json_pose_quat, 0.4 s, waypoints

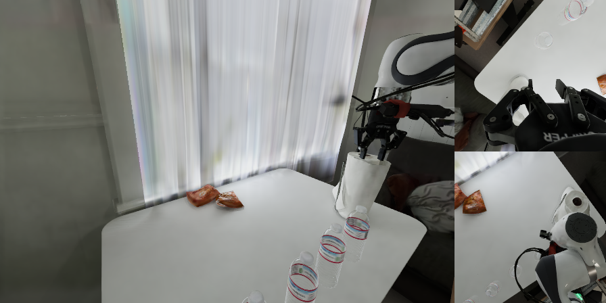R 359 -103 341, 3 1 -100, 73 69 3, 51. Camera 172 626 533, 77 -56 -30, -58 -81 1
{"arm": {"position": [0.359, -0.103, 0.341], "rotation": [0.010, 0.396, 0.918, 0.011], "gripper": 0.051}}

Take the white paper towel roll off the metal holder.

{"arm": {"position": [0.397, -0.277, 0.341], "rotation": [0.003, 0.645, 0.764, -0.002]}}
